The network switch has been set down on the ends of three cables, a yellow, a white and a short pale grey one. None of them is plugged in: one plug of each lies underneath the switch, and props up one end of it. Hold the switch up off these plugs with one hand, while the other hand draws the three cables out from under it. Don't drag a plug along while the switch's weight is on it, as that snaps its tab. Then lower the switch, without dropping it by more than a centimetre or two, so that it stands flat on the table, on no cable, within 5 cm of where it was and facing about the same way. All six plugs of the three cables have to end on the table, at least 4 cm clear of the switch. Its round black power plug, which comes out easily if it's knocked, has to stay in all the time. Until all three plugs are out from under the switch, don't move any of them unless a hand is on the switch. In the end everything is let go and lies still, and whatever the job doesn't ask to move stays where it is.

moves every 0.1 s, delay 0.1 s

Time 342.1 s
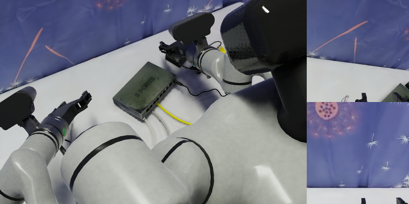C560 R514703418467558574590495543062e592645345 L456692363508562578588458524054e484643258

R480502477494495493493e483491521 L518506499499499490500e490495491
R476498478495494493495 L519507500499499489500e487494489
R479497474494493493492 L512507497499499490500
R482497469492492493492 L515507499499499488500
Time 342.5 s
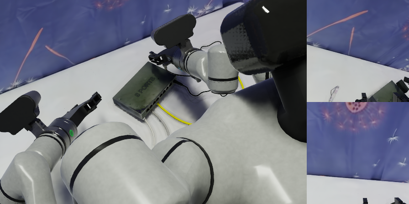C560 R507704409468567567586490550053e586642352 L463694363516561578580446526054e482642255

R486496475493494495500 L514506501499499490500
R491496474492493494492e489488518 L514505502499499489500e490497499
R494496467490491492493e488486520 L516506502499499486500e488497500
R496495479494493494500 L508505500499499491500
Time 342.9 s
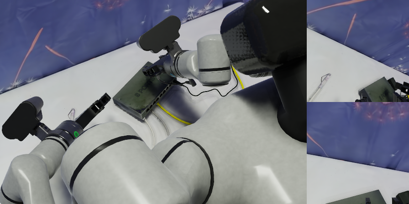C560 R502703396469578554579489561043e581638357 L470697364525558577569434528054e480642256

R501495479492493494492 L508504502499499490500
R506496471488491491493 L512506504499498486500
R503497481493495495500e495484520 L509503503499499491500
R507499483493495495492e497482523 L509502504500499490500e489498503
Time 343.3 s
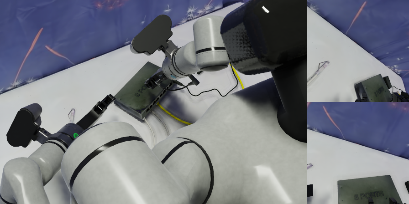C560 R502702385472587540571491570034e578634361 L473700364532555577557424531054e477642258

R513499480490491492492 L509504504500499487500e486498506
R509499487492495495495 L502504501499499492500
R509503490492497495493 L503502503499499492500
R512506489491496493494e496485514 L504503503499499490500
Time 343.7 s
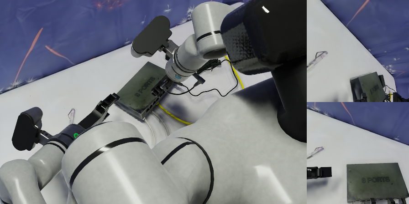C560 R506702378476594526563494577026e577629368 L476701365538551577545417532054e474642260

R511505489492497493500e496483515 L505502503500499490500
R505501497496498497500 L504500503500500494500
R503504498496499497500 L503500503500500495500
R504507499496499496500 L502500503500500495500
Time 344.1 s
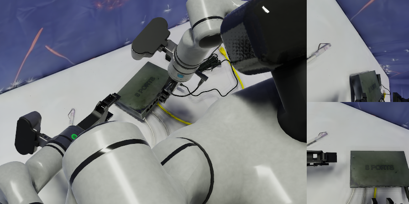C560 R510704374483597516560497580021e575625371 L477702366543547577535413534054e472642263

R502506497496499497500e494490506 L502501502500500495500e492498503
R501505496496499497500e494489507 L502500502500500496500e493498502
R502504501497499497500 L498501501499499497500
R502505500497499497500 L500500501500499496500
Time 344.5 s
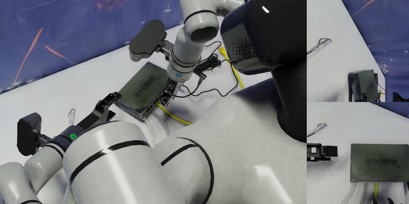C560 R511707373488599510559499581021e573622373 L478703367545544577529411534054e470642265

R502505498497500497500 L501500500500499496500
R500503497 L501500501
R499501497e498494504 L501500501
Re499494505 L501500501
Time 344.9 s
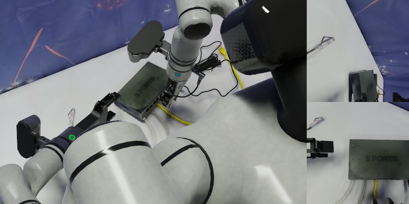C560 R513709372492599507558499581021e572621372 L478703367546543578525410535054e470642266

R499499502
R499499502
hold
hold
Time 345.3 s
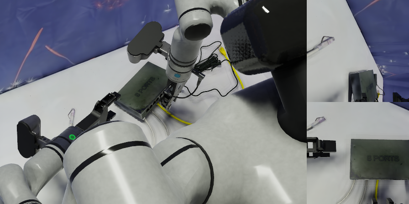C560 R512709372492599507558500581021e571620373 L478703367546542578525410534054e470642267

hold
R498506502 L507511500500501499500
R497512504 L513523501
R496514502499500500500 L516524504
R495513501 L514520506500501499500
R495512500 L511516508
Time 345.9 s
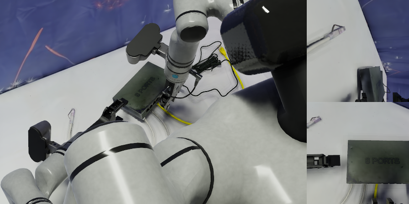C560 R511713375492599507559500581021e570621372 L482712367547542577525409534054e471643272

R495511500500501500500e493496499 L509512509500501500500
R496510500e493495500 L508507510
R495509502 L507503510
R497509501 L507501510
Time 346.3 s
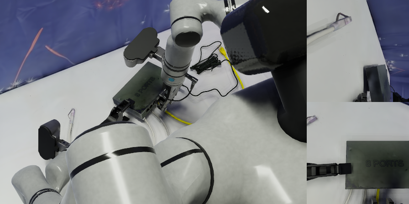C560 R510718376492599507560499580021e567620371 L486716371548542577526409534054e471644279

R497508499 L506501508
R497507499 L505501506e497499504
R497507499 L504501505e496498503
R497505498e496495501 L499499504
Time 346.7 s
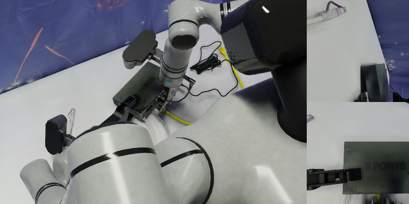C560 R509721377492599507560499580021e566621369 L489716374549542577525409534054e472644280

R497503498e496494502 L498499501
R498502501 L498494501
R500504501 L498489501
R500504499 L499487501
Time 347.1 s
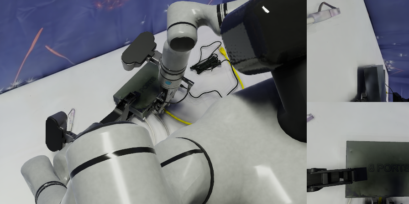C560 R508722377492599507560499580021e564619369 L489714375549542577525409534054e472644279

R500503497 L499490500
R500503498 L499491500
R500503498e498495503 L498494500e492497494
R500502498e498494503 L498495500500500500491e491496495
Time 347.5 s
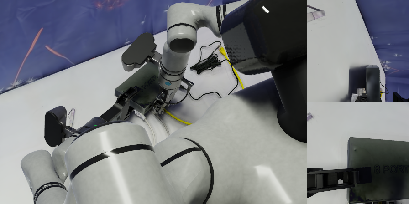C560 R509724376492599507560499580021e564620369 L490710376549542577525409534054e472644275

R498500501 L497494500500500500491
L498493501500500500494
R500501500 L499495501500500501485
R500501499 L499496501500500501486
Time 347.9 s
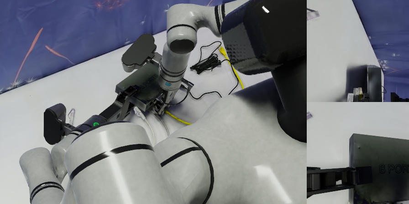C560 R508724377492599507560500580021e563618369 L490708376549542576525409534043e470643273

L499499500500500500471
L498501499500500500477
L499501500500500500486
Re499496503 L499500500500500500486
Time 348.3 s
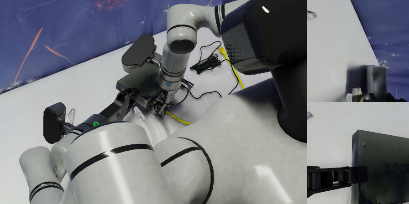C560 R508724376492599507560500580021e563618369 L490707376549542576525409534026e469643273

Re499496503 L499500500500500500486
hold
hold
hold
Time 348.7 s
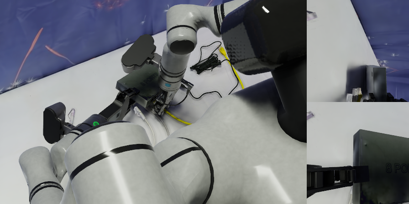C560 R508724376492599507559500581021e563618370 L490707376549542576525409534026e469643273

hold
R501501500500501500493
R500501500500501500493
R499501500500500500491
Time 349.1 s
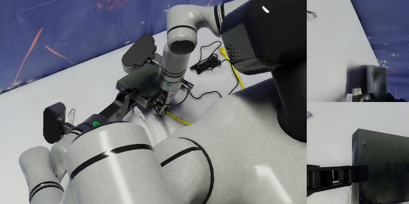C560 R509724376492599506560500580017e563618370 L490707376549542576525409534026e469643273

R499502499500500501494
R499501499500500501488
R500501500500500500491
hold
